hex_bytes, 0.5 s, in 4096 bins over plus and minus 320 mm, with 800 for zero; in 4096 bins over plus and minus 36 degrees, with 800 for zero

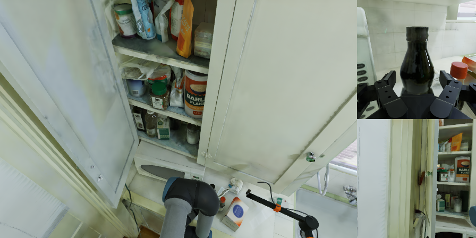R 178 1171 435, 72 12 68, 69 -1 -73, 72. Camera 1332, 0 75 66, 100 0 0

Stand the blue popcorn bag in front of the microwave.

9477A06C289E6637F025E
